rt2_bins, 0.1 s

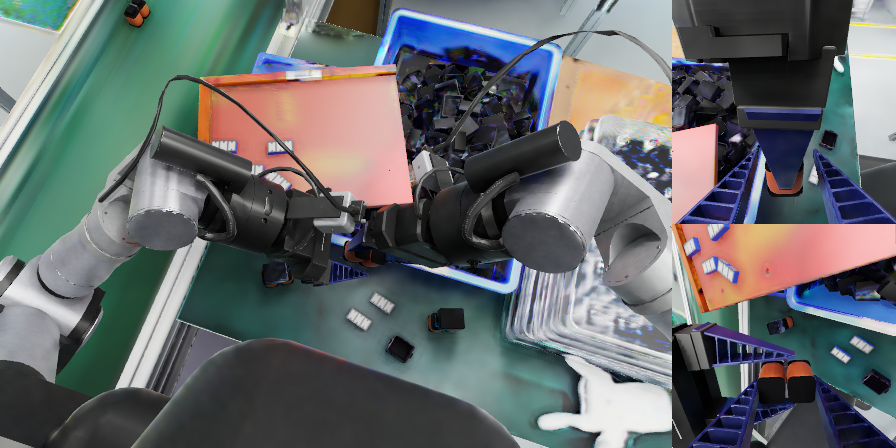R 315 -3 225, -5 57 -82, 14 -81 -57, 55. L 312 1 221, 14 -81 -57, -98 -17 0, 57. Camera 143 -10 835, 30 10 -95, 30 -95 0

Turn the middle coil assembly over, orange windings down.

0 128 128 128 128 128 128 151 128 127 128 128 128 128 124
